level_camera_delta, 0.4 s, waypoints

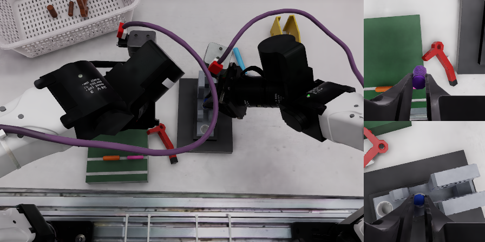R 51 604 278, -82 51 25, 28 -2 96, 12. L -83 556 232, 2 84 54, 100 0 -3, 15. Camera 690, -1 93 36, 100 1 0

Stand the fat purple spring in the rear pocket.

R500502500499500499515 L499500500500499500485
